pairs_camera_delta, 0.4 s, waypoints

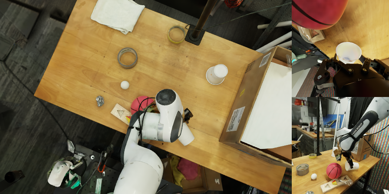R 146 137 1309, 22 40 89, 79 -60 8, 82. Camera 1361, 0 -13 -99

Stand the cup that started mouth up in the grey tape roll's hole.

position x=-4 y=-6 z=+3 rotation rx=+0.8 ry=-0.5 rz=+0.1 grip=+1
